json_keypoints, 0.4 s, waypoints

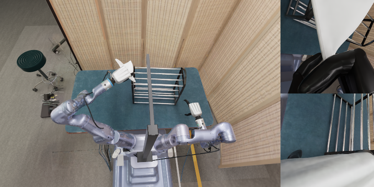R 285 -349 232, 40 57 -72, 84 10 54, 105, tips -16 70 138, -19 160 139, -24 80 84, -36 82 69, -52 83 59. L 384 95 514, 22 -53 -82, 34 -75 57, 19, tips 16 96 108, 38 114 136, 33 81 83, 46 84 68, 62 83 58. Camera -193 31 1306, 49 -1 -87, 0 -100 1
{"right": {"points": [237.5, -417.3, 319.0, 233.1, -355.6, 198.7, 337.6, -343.3, 266.0], "thumb": [-15.9, 70.4, 138.3], "index": [-19.3, 159.6, 138.5], "middle": [-23.7, 79.5, 83.7], "ring": [-36.5, 81.8, 69.3], "little": [-52.5, 82.6, 58.7]}, "left": {"points": [358.1, 158.0, 612.1, 390.7, 80.1, 524.6, 377.3, 109.1, 502.5], "thumb": [15.8, 96.5, 107.7], "index": [38.3, 113.8, 136.0], "middle": [33.3, 81.0, 82.7], "ring": [45.8, 84.1, 68.0], "little": [61.8, 83.3, 57.9]}}

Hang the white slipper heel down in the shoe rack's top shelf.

{"right": {"points": [237.5, -417.3, 319.0, 233.3, -355.6, 198.8, 337.4, -343.3, 265.9]}, "left": {"points": [393.3, 126.1, 637.8, 410.4, 24.0, 576.4, 400.6, 33.3, 561.6], "thumb": [16.0, 96.3, 108.2]}}
